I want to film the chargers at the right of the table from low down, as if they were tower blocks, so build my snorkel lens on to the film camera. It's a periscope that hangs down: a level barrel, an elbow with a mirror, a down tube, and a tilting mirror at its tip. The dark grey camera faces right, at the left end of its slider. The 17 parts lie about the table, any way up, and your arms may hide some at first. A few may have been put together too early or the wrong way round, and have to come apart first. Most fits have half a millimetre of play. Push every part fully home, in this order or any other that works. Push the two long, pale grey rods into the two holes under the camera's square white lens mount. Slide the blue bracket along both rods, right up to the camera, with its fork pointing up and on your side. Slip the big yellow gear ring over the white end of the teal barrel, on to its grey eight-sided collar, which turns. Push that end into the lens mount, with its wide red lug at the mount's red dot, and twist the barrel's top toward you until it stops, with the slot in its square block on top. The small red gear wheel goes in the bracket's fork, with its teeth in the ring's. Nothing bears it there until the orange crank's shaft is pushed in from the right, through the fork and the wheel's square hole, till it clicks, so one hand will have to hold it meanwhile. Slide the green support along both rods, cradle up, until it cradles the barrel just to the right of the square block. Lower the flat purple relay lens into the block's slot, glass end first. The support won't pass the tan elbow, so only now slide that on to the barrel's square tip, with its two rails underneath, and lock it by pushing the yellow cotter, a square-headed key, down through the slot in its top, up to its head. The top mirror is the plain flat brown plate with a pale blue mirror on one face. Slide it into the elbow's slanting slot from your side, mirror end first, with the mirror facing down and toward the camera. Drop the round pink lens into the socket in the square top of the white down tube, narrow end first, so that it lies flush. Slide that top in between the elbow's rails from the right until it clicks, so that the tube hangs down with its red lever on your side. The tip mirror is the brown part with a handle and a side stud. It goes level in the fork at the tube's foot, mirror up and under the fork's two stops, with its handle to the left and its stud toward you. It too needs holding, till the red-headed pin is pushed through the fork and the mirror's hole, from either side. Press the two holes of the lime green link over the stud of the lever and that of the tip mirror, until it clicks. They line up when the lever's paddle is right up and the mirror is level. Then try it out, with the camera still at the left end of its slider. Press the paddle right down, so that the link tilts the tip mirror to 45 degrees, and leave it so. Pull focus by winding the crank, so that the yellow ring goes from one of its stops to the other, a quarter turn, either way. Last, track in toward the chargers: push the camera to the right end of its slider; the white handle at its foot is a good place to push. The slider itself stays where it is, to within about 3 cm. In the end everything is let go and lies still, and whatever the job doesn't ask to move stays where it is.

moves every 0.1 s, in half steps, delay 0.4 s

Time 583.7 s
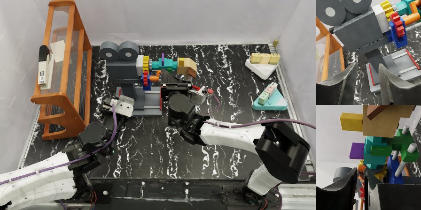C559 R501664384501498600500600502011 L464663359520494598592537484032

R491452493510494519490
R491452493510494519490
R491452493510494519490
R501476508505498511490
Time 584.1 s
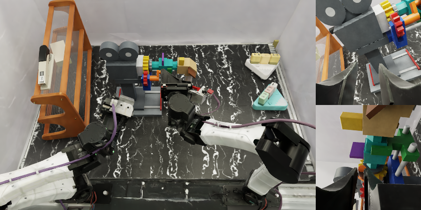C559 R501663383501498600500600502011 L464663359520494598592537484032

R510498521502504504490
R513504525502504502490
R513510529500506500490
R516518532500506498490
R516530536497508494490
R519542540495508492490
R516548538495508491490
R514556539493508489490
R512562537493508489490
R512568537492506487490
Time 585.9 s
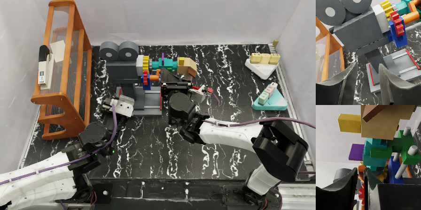C559 R501664385501497600498600503011 L464663359520494598592537484032

R509588527488504481490
R509588527488504479490
R509586527488504481490
R509588527488504479490
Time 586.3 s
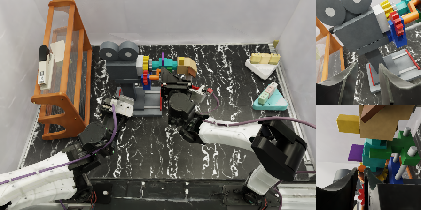C559 R501664385501497600498600503011 L464663359520494598592537484032

R509588527486504481490
R509586527486504481490
R511586527486504481490
R509586527486504481490
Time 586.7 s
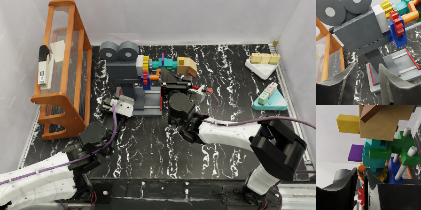C559 R501664386501497600498600503011 L464663359520494598592537484032

R509586527486504481490
R509586527486504481490
R509586527486504481490
R515594528485506477490
R519600530483510474490
R524604532483512472490
R524606532483512472490
R528610533481514470490
R530614535480516468490
R534616534478516466490
R536620534478518464490
R536618532478518464490
R534618532478516464490
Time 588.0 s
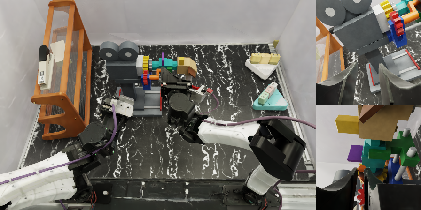C559 R501664386501496600498600504011 L464663359520494598592537484032

R534618530478516464490
R534618530478516464490
R534616530478516464490
R534616530478516464490
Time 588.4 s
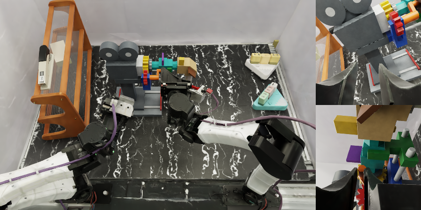C559 R501665386502496600498600504011 L464663359520494598592537484032

R531610527478514466490
R531592521481514470490
R530574517483512472490
R530574517483512472490
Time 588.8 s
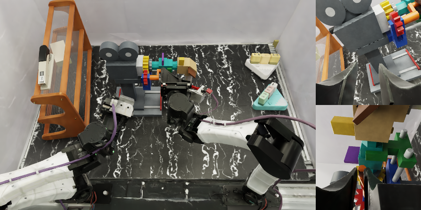C559 R501666387503497600499600503011 L464663359520494598592537484032

R528574515483512472490
R523580505483508474490
R515588494483504478490
R515588494483504478490
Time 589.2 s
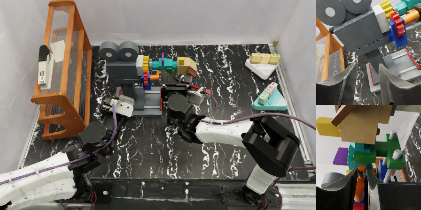C559 R501670388503499600500600501011 L464663359520494598592537484032

R513582494485506477490
R511576495485506476490
R511576493485506476490
R511578491485506476490
R513576488485506476490
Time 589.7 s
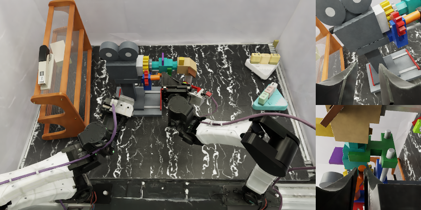C559 R501672387502499600499600501011 L464663359520494598592537484032

R513574487487506477490
R512570485487506477490
R510564485488506479490
R510560485488506481490
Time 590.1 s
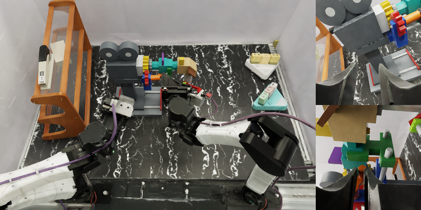C559 R501673386502498600498600502011 L464663359520494598592537484032

R510556483490506481490
R510552481490506483490
R510548481490506483490
R510542483490506483490
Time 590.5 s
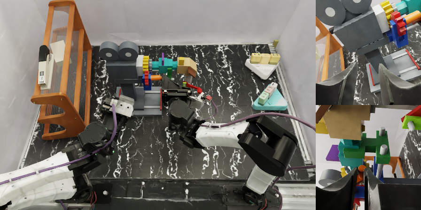C559 R502674385502498600497600502011 L464663359520494598592537484032

R510540485490504483490
R509540487490504483490
R509540487490504483490
R509538489490504483490
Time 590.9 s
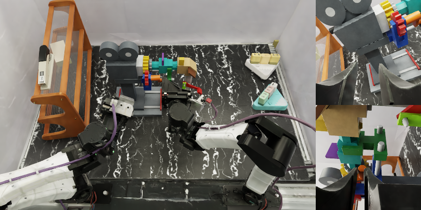C559 R502675383502498600497600502011 L464663359520494598592537484032

R509538489490504483490
R509538489490504483490
R509538489490504483490
R509538491492504483490
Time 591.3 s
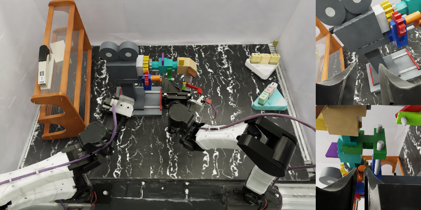C559 R502675383502498600496600502011 L464663359520494598592537484032

R509536491492504483490
R509536493492502483490
R509536493492504483490
R509536493492504483490
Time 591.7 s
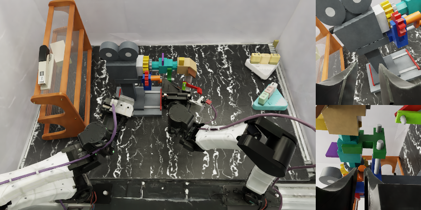C559 R502675382503498600496600502011 L464663359520494598592537484032

R509536495490504483490
R501522492494500487490
R495508489497496492490
R488494487502494498490
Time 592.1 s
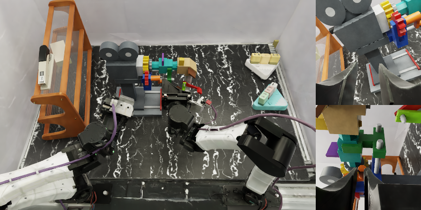C559 R502675382502498600496600502011 L464663359520494598592537484032

R480480484504490502490
R482482486504492502490
R484482486504492502490
R484482486504492502490
R484482486504492502490
R484482486504492502490
R482482486504492502490
R485482488504492502490
R485484488504492504490
R487484489502492504490
R487486491503492506490
R487486493503492506490
R487486493503492506490
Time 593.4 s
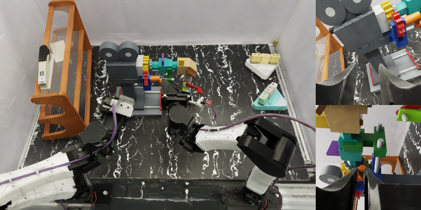C559 R501675381503497600497600503011 L464663359520494598592537484032

R487486493503492506490
R496488500503498506524
R507490507502502504524
R507490507502502504521
R522494518502508502500
R523498503500508502500
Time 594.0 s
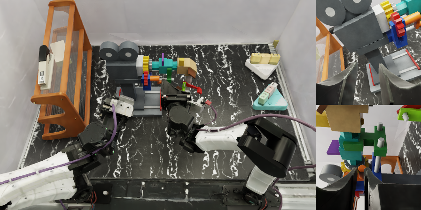C559 R501675381502497600498600503011 L464663359520494598592537484032

R525500489500508500500
R526502479500508500500
R528502479500510500500
R533504488500514500500
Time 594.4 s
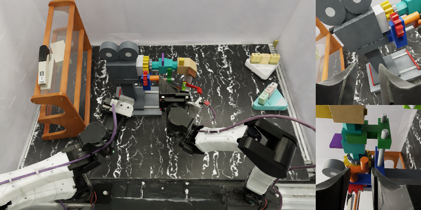C559 R499674379499496600496600504034 L464663359520494598592537484032

R540506497498518498500
R540506501498520498500
R541504503498520498500
R539508504498520498500
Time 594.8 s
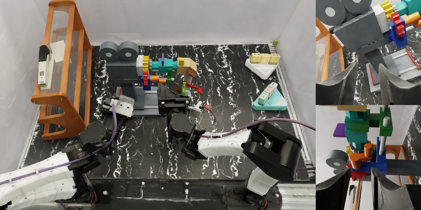C559 R497673373493495600495600504034 L464663359520494598592537484032

R539510506498520498500
R537510510498520498500
R536508514498520498500
R536506518498518498500
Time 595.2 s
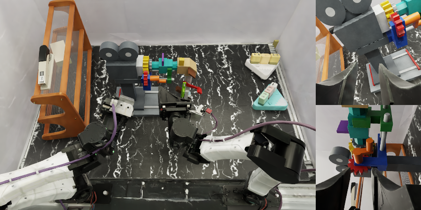C559 R498673370494495600494600505034 L464663359520494598592537484032

R534506520498518496500
R534508520498518496500
R533508522498518496500
R528510519498516496500
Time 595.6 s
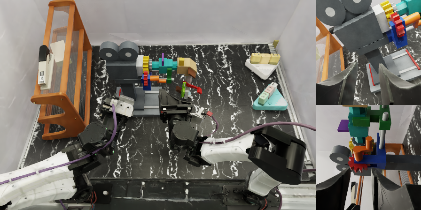C559 R499673368494495600494600505034 L464663359520494598592537484032

R520508516498512496500
R513508513498508498500
R507508509
R500506504
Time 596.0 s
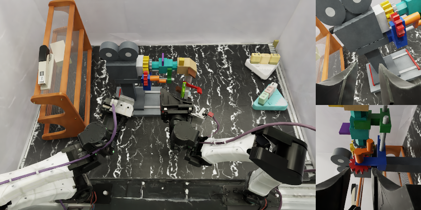C559 R500673368497495600494600505034 L464663359520494598592537484032

R496506502
R494506501
R494506501
R496504500
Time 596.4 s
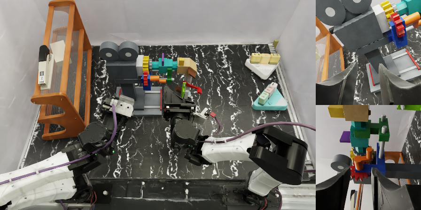C559 R503673370502495600495600505034 L464663359520494598592537484032

R496502500
R496502500
R496502500
R496502500
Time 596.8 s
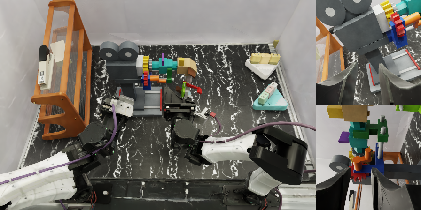C559 R503673370502496600496600504034 L464663359520494598592537484032

R496500500
hold
R496498498
R498498500
R498498500
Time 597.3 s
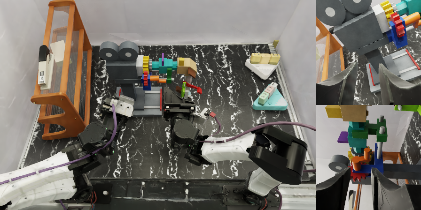C559 R503674370502496600496600504034 L464663359520494598592537484032

R498496498
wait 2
R522492498498496484500 L509504511506506513500
R546486495496494468500 L521506522509512527500
R567480490495490454500 L531510527514516539526
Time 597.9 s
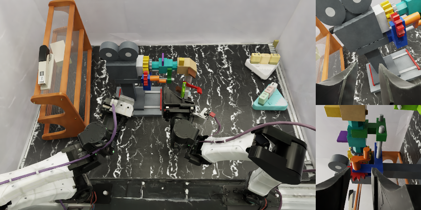C559 R503674370502496600496600504034 L464663359520494598592537484032

R579478485494490446500 L539516526515518547526
R573490484491486439500 L548518515518520550519
R564512483486484431500 L549512509520520550500
R560526483484484425500 L546510501520516548500
R560532483483484423500 L546506497520514548500
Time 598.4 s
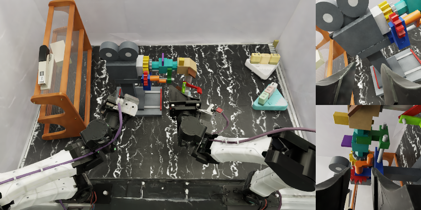C559 R509670370499497600505600503034 L465664362523493597586548483048

R562530481483484423500 L551510490518512548500
R562524483484482425500 L551514486516510551500
R562512481486482429500 L553516486516506551500
R562500481486482433500 L551514486514502551500
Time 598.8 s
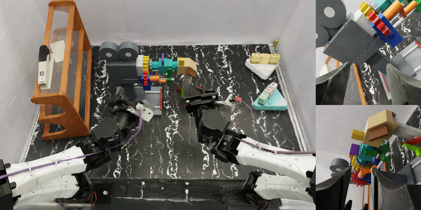C559 R521664368494500600527596502034 L472668365530495595569570481058

R562498479488480433500 L551510490514500549500
R562500479488480433500 L551500492513498547500
R564500479488480433500 L556490498513496543500
R562498479488480433500 L561488501511496543500
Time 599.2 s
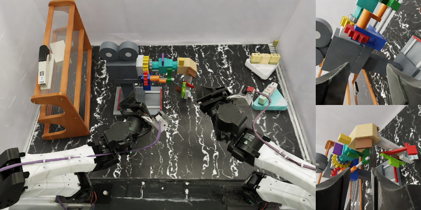C559 R532665367490509599555584498034 L480673363538500593546587481058

R562494477489480435500 L563496509507496545500
R562490477489478437500 L562502513505496548500
R564490477491478437500 L561510523502496550500
R564486477491478437500 L560516531500494552500
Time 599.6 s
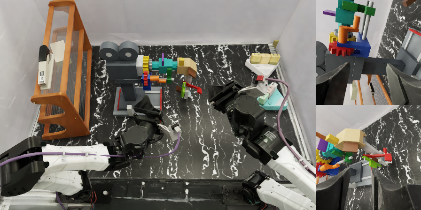C559 R543663366488518598576565498034 L489678361538507592520597484058

R560486475493476438500 L557516544498494553500
R554486478493478442500 L550516549498492551500
R540490481495480454500 L533512545499492540500
R529494487496482462500 L515508545500490532500
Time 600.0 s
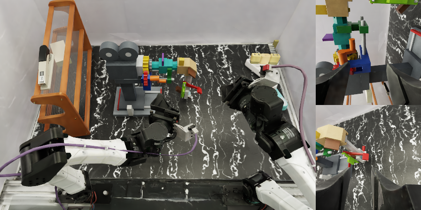C559 R554661364488528595591542499034 L499680364535514593498599486058

R521492490498484468500 L505504542501490526500
R519490494499488474500 L503498540500490522500
R516484496502490478500 L502496536502490518500
R514484498504492481500 L499494530502492514500
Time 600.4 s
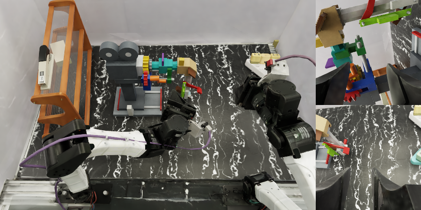C559 R563659361489535593598520504034 L509683371529522593476596485058

R512482501504494483500 L499494526501492512500
R512484501504494485500 L499494526501492510500
R512482501505496487500 L501494526501492508500
R514480500507496487500 L501494524501492508500
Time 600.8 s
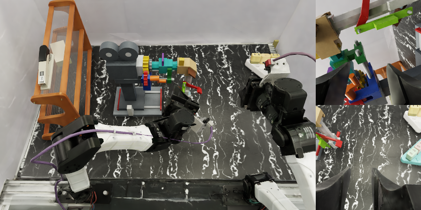C559 R565659360488539591599510508034 L510684375524525594468593484058

R510482501507496489500 L498494520501494508500
R508480501507498491500 L498492514503494506500
R504480504508498495500 L497492510502496504500
R502480504508498495500 L497492508
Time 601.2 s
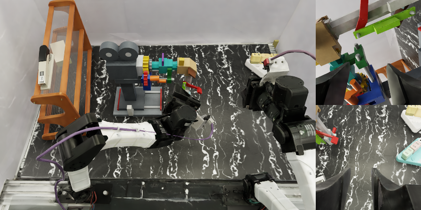C559 R567660360488542590599504511034 L510685379521526594464592483058

R502480504510498497500 L497490508
R502480504508500497500 L497490508
R502480504508500497500 L497490506
R502482504508500499500 L498494504
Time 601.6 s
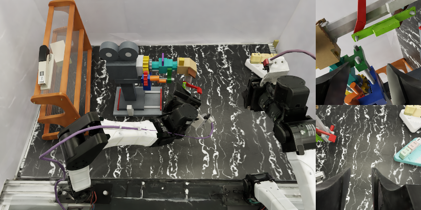C559 R568660359489543590599502512034 L511685380520526594461590483058

R502488504506500499500
R502494504
R500494504
R500496502
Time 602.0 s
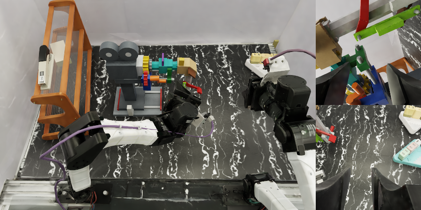C559 R568659360488542590599501513034 L510684381519525595461591483058

hold
hold
hold
R498504500
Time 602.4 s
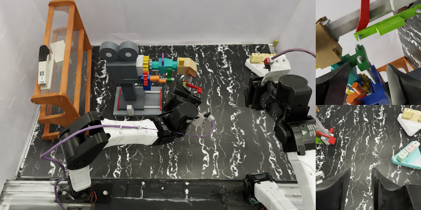C559 R568658360489540591599500512034 L510684381518525595461591483058

R498504500
R500504500
R500504500
R500504500
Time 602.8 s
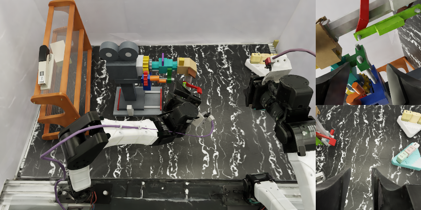C559 R568657360488539591599500512034 L510684381518525595461591483058

R500504500
R500504500
R500504500
R500504500
hold
R500504500
R500504500 L500504522
R500504500 L503510544
R500504500 L505514560
R500504500 L509516559
L513508545502506496500
L518500534501508494500
L519496528503508492500
L519496524503506492500
L515498523503506494500
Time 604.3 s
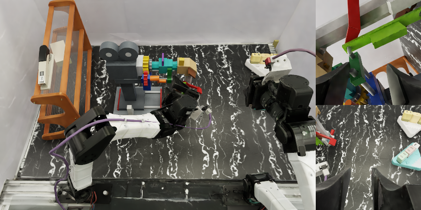C559 R568657360488539591599500513034 L508688390514527595459589481058

L514498519503506494500
L512496519503506494500
L514494521503506494500
L514494519503506494500
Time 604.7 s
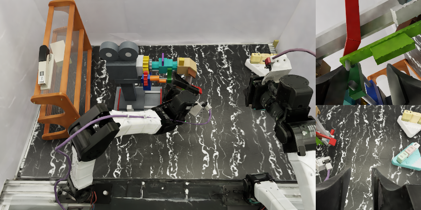C559 R568657360488539591599500513034 L509688394515527595460590481058

L512494515501504494500
L509494507501504494500
L508492503501504494500
L506494503502504496500
